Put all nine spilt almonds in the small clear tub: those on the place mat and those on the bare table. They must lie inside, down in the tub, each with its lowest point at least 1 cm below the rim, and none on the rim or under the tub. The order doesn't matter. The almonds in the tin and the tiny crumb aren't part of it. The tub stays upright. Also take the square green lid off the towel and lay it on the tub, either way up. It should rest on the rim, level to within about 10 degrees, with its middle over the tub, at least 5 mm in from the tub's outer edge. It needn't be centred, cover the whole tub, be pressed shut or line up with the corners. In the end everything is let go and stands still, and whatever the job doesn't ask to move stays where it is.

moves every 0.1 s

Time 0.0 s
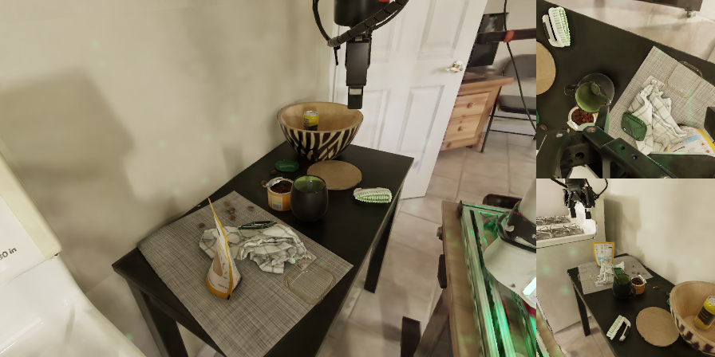C533 R535545375508599509474511404089e646468343

R495508512500503500460
R491517523500506500460
R489519527500507501460
R487525535500513501465
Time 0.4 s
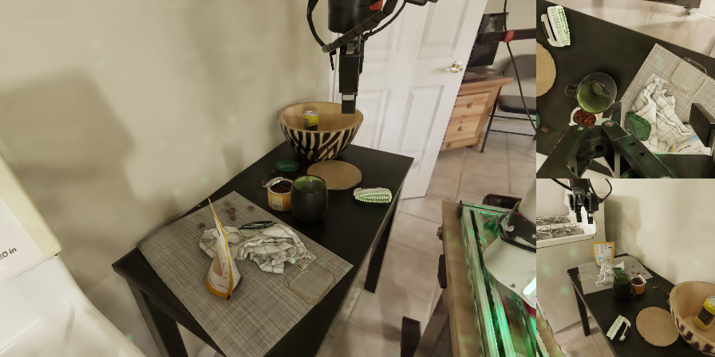C533 R533548378508599508472510405067e644468344

R486527539500518501474
R487523535501517501483
R486524537501519501492
R485524538502521501500
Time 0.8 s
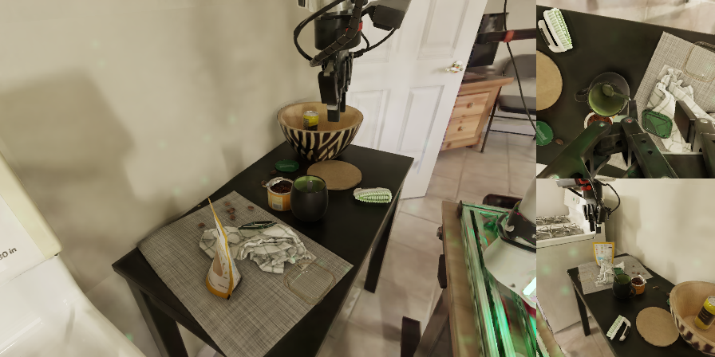C533 R530556389509600505455508411041e636466347

R486520534502519501500
R485521537502520502500
R483521539501522502500
R484518536501519501500
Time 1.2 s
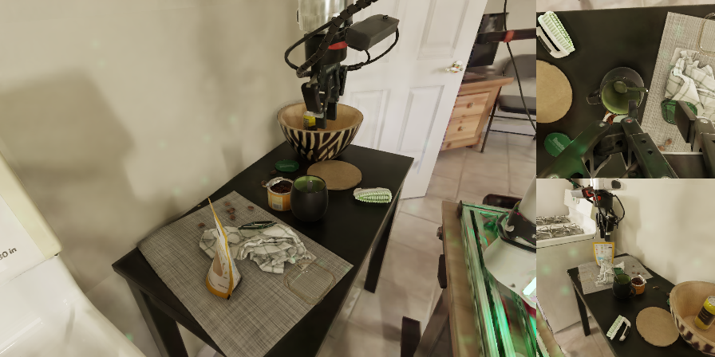C533 R527563398508600504439508421041e628465350

R483519538501520501500
R481521540502521501500
R483519536502519501500
R483521538502520501500
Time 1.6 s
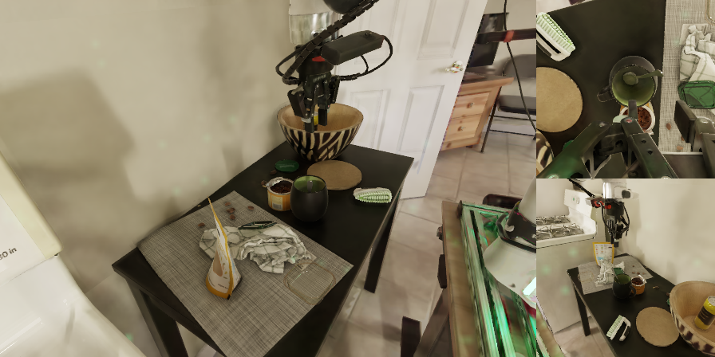C533 R523569406507600502427507433041e621464354

R482522540502522501500
R484519536502519501500
R484521538502520501500
R483523540502521501500
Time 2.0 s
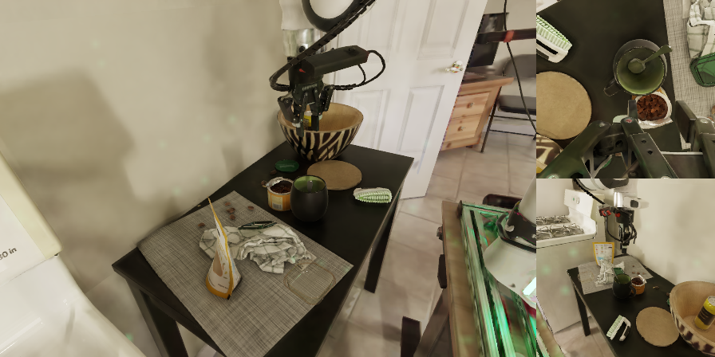C533 R520576415506600501415506448041e614465360

R484519536502519501500
R483521539502520501500
R482523541502521501500
R484520537502519501500
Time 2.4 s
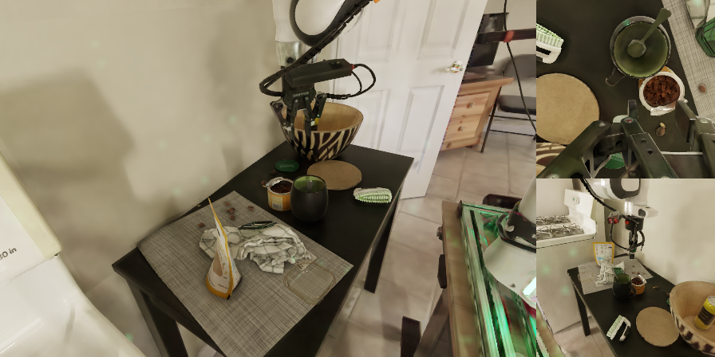C533 R515583425505600501406505467041e605467367

R484522539502520501500
R483523540502521501500
R484520536502519501500
R483522538502520501500
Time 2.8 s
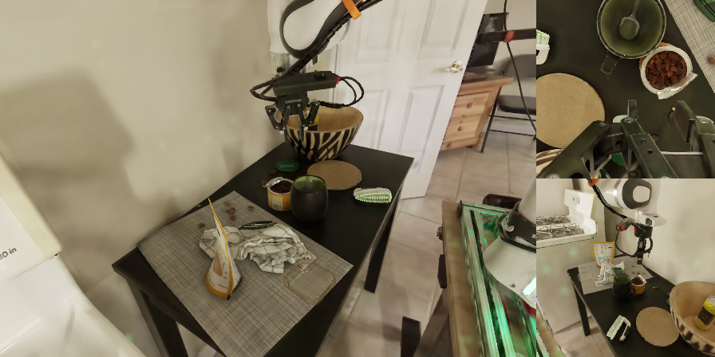C533 R512590435504600501401504486041e598471373

R482524540502522501500
R484521537502519501500
R483523539502520501500
R483524540502521501500
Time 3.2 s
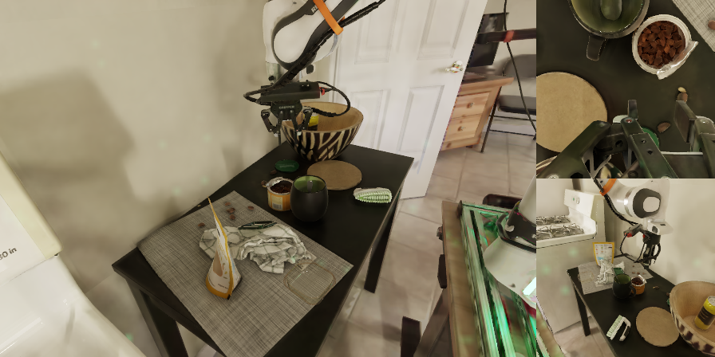C533 R509596444503600501400503505041e591475380

R484521536502519501500
R483523537502520501500
R481524539502522501500
R483521535501520501500
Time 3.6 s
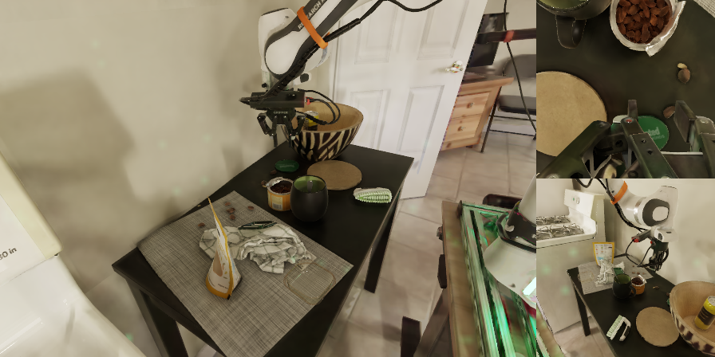C533 R506602452504600502402503521041e586480385

R482524537501521502500
R481526538501522502500
R482523533501520502500
R482526533501519502500
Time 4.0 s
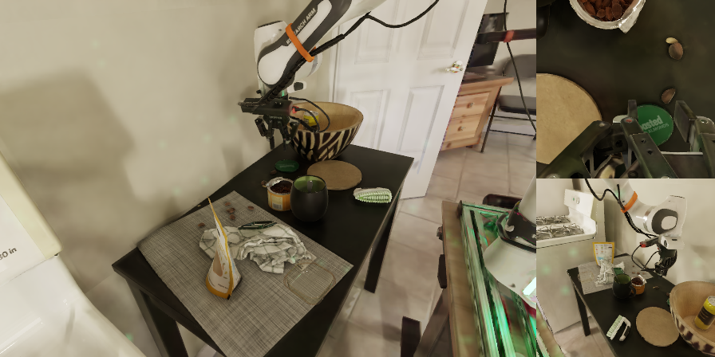C533 R502610463504600504409502541041e579488391

R482527530501518502500
R483526529501517502500
R485520522501513502500
R488518516501509502500
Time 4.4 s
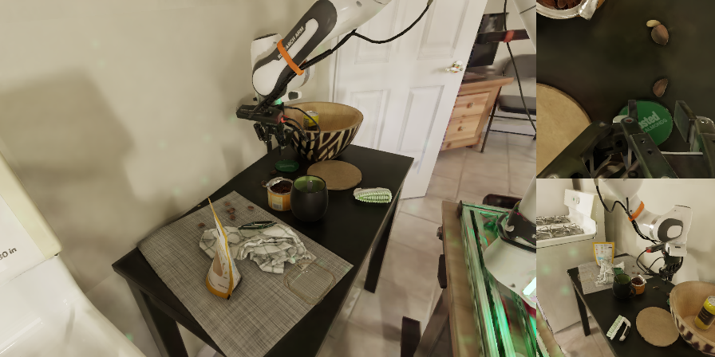C533 R500617470504600504415501553041e574495395

R490516512500506502500
R492515509500504502500
R493513508500503502500
R494512507500503502500
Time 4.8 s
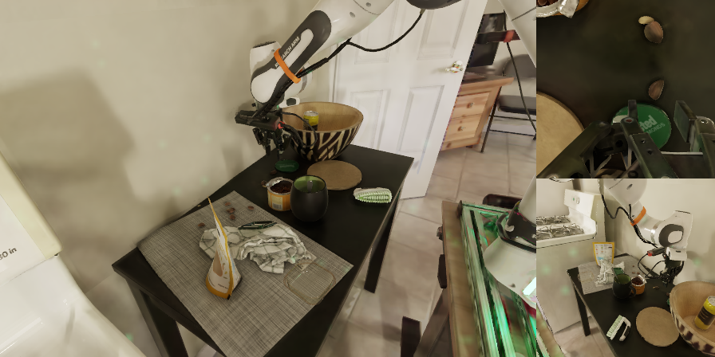C533 R499622472504600504416501555041e572499397

R494510507500503501500
R495509507
R495509507
R495509506
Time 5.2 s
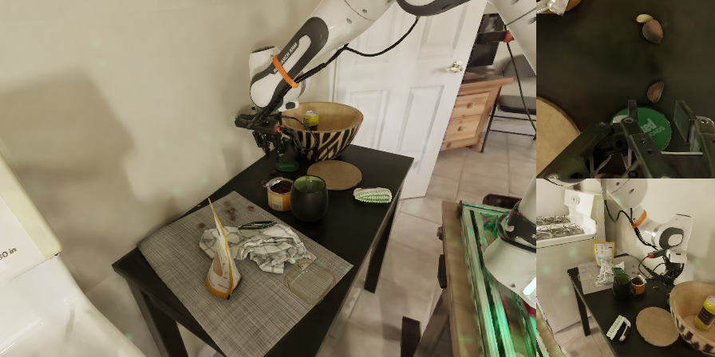C533 R498625472505600505416501555041e571501398

R495506505500502502500
R496503505500502502500
R496501504499502502500
R496499504499502502500
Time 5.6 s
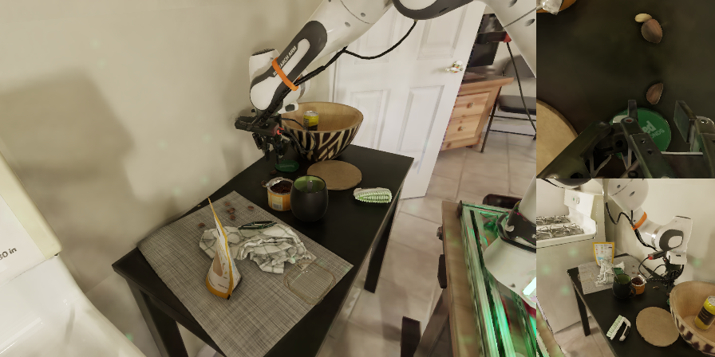C533 R498626473505600505416501555041e570502398

R497499504499502502500
R497499503
R498500503
R499501502
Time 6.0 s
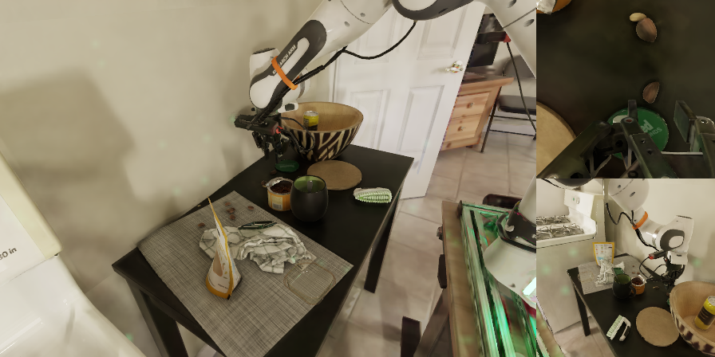C533 R497626474503600504417500556041e570502398

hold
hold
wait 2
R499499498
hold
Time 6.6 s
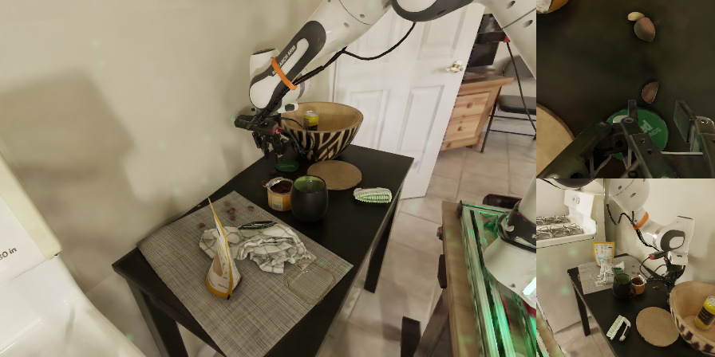C533 R497626474503600504418500557041e570503399

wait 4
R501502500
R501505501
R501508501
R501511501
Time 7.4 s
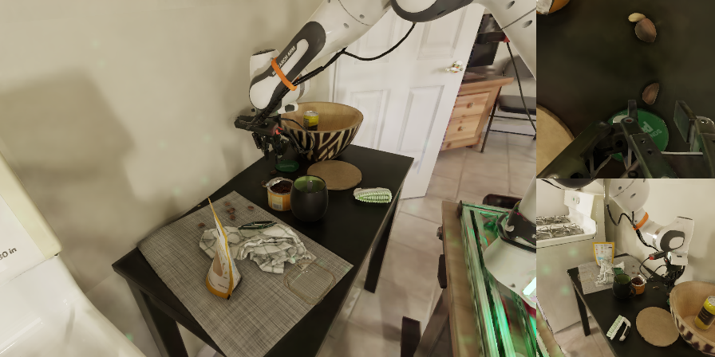C533 R497627474503600504417501556041e570503399

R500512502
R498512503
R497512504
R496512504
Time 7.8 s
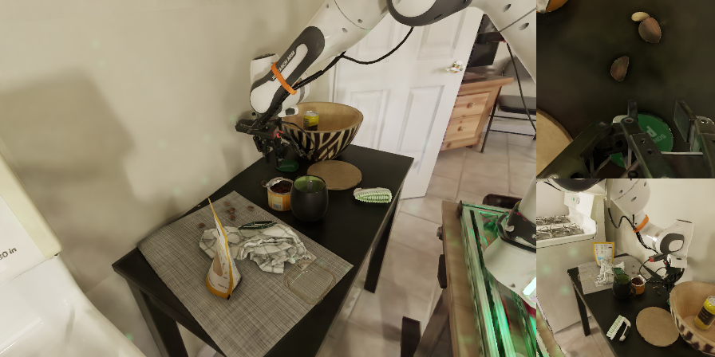C533 R498630474504600503417501556041e569505400

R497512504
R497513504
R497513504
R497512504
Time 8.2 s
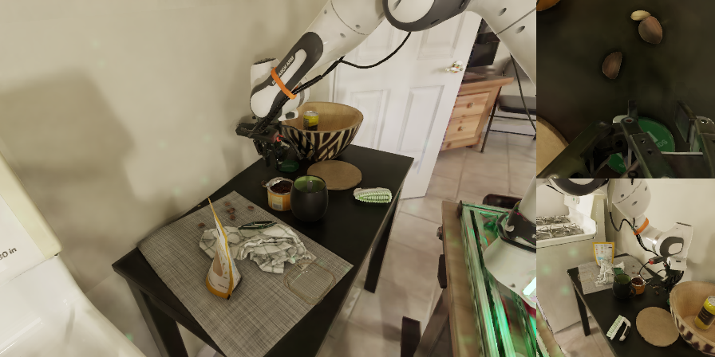C533 R498633474504600503417501556041e569506400

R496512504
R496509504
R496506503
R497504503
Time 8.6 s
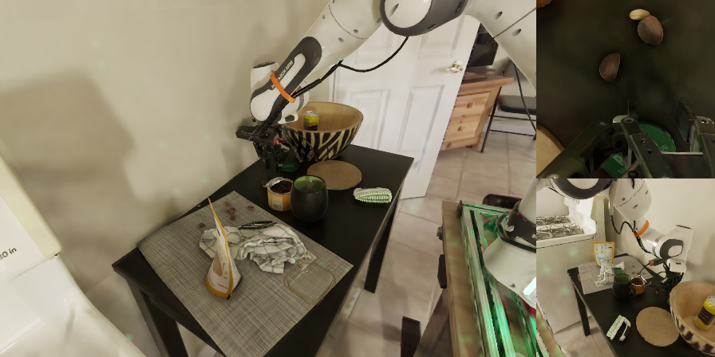C533 R498635474504600503417501556041e568508401

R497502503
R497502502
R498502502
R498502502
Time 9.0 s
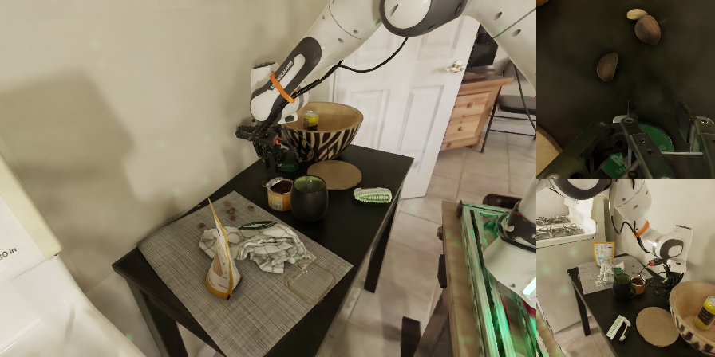C533 R497636475503600504417501556041e568508401

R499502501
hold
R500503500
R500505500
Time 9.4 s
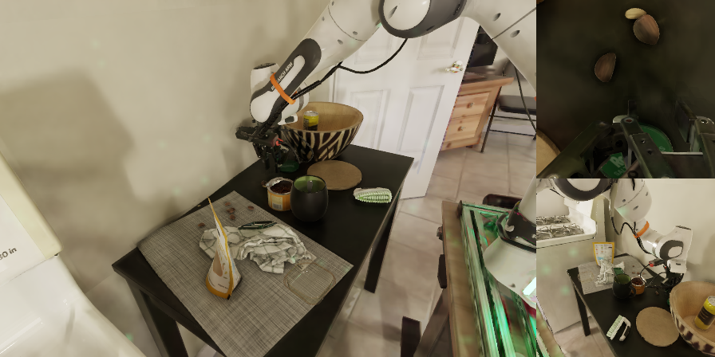C533 R497636475503600504417500556041e568509401

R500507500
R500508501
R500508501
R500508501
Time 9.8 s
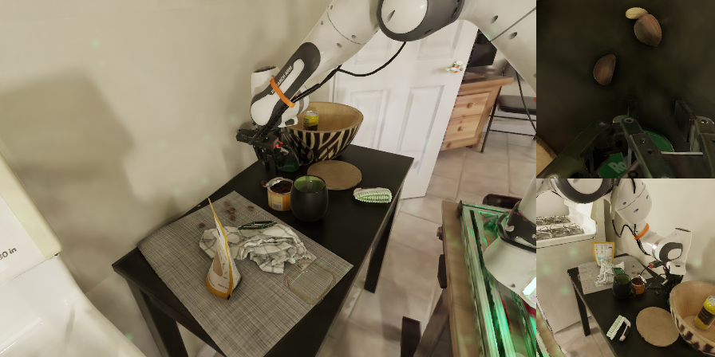C533 R497639475503600504417500556041e567510402

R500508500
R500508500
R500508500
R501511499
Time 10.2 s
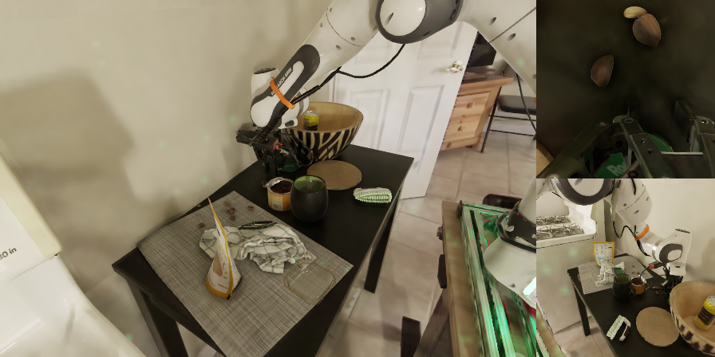C533 R497639475503600504417500556041e567511402

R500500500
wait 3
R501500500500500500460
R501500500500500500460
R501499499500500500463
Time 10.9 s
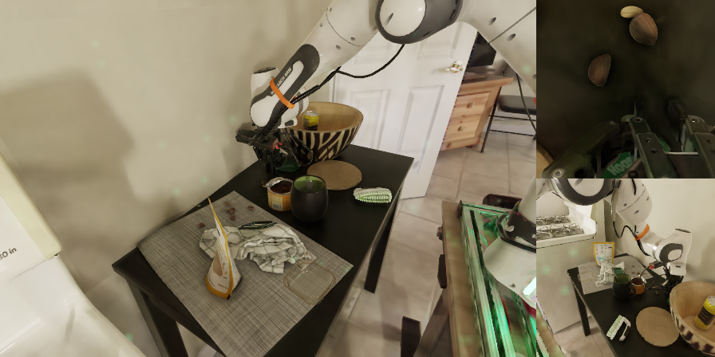C533 R496639476502600504417499556028e567511402

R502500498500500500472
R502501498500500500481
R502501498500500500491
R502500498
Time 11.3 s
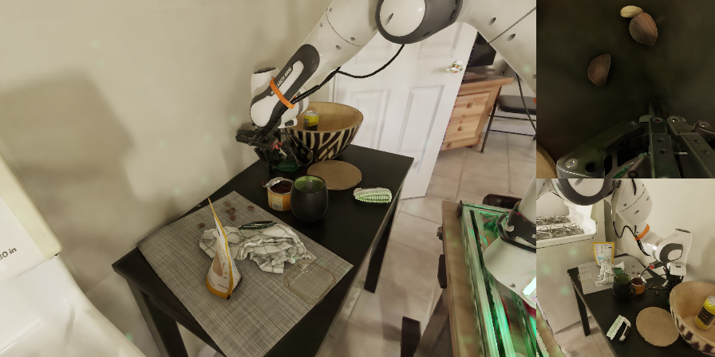C533 R496639476502600504417499556000e567511402

R502500498
R502500498
R502500498
R502500498
R502492498
R502484497
R506482485499504500540
R510480475498507500540
R513481469497510500537
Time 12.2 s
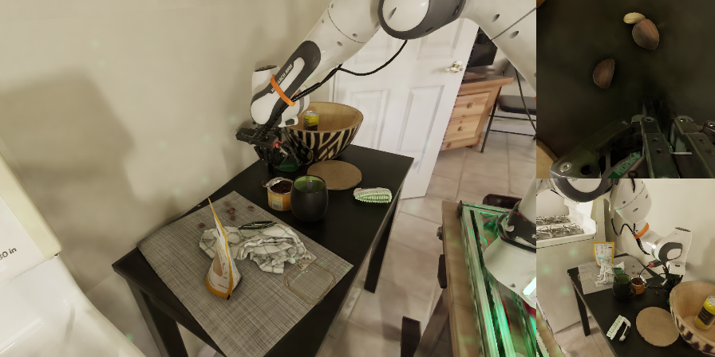C533 R497638474501600503418499557012e568509401

R511484473498509500528
R511485475499508500520
R510487477499508500511
R510488479500508500500
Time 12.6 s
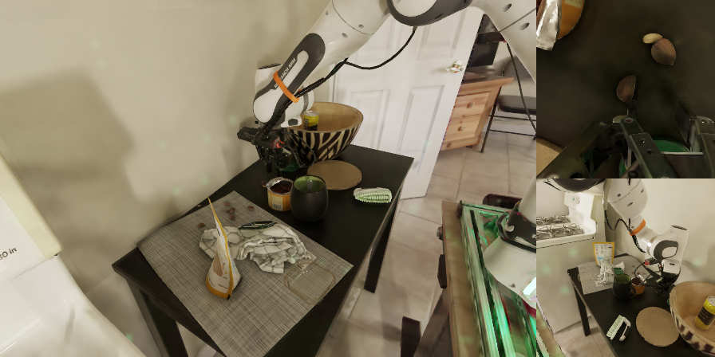C533 R499636467501600500422500563041e569504399

R509488481500508500500
R508488483500507499500
R507488484500507499500
R506488486500506500500
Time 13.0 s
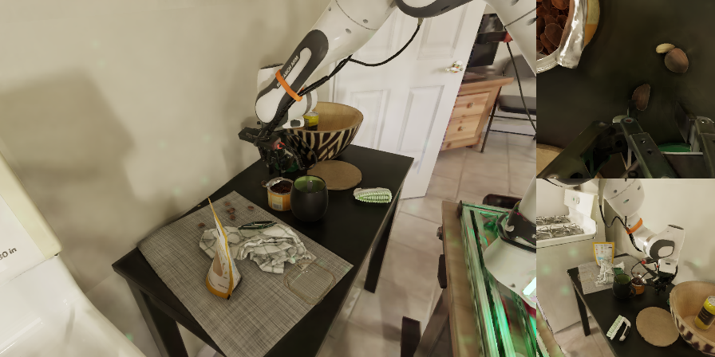C533 R500635463500600499425501566041e570501397

R506488486500506500500
R506489488500506500500
R505490491500505499500
R503490493501504499500
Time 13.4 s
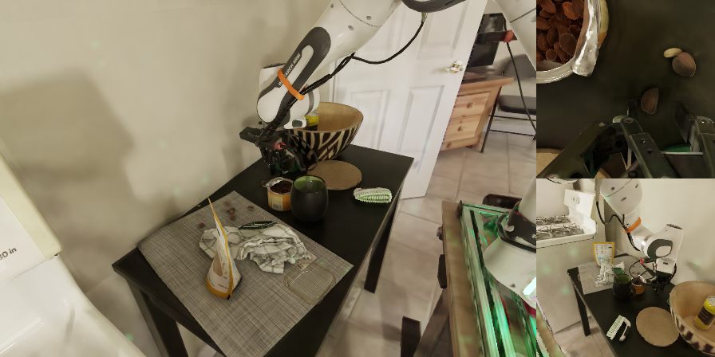C533 R501634461500600499427501568041e571499396

R502491495501503499500
R502491496501503499500
R502491497501503499500
R502492498
